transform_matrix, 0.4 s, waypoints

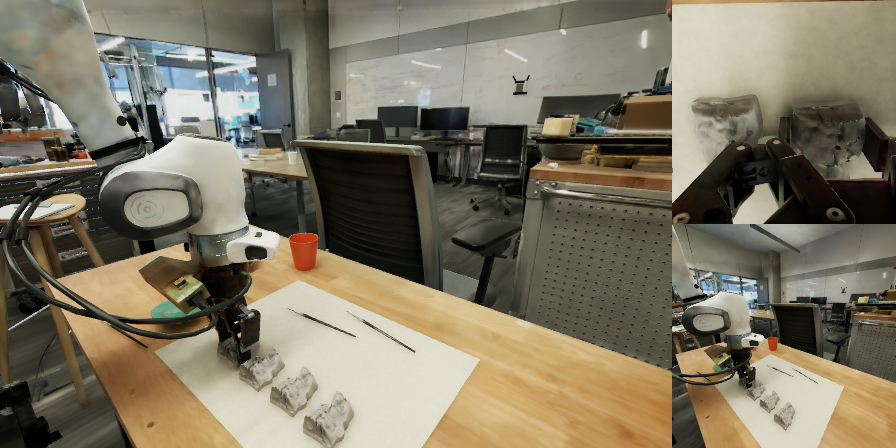R 468 -22 17, -1 -2 -100, 0 100 -2, 49. Camera 240 -468 387, 70 64 -31, 67 -74 -2
matrix: -1.000 0.003 -0.009 0.468 0.003 1.000 -0.015 -0.022 0.009 -0.015 -1.000 0.017; gripper: 0.049

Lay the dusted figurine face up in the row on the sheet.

matrix: -1.000 -0.015 -0.005 0.469 -0.015 1.000 0.000 -0.023 0.005 0.000 -1.000 0.016; gripper: 0.063
